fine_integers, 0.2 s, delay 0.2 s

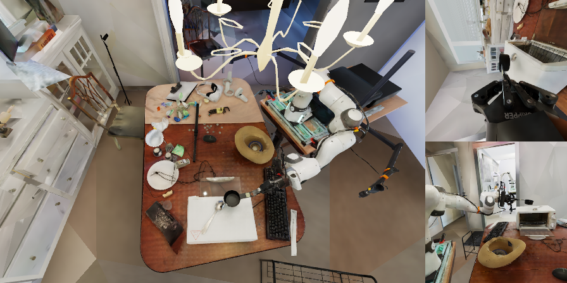R 681 428 319, 98 -8 -18, -18 8 -98, 3. Camera 991 578 1195, -24 -49 -84, -90 43 0
68144,42772,31851,-12430,14399,-11230,320

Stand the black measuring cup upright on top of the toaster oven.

66582,45298,29644,-12093,13405,-12196,50
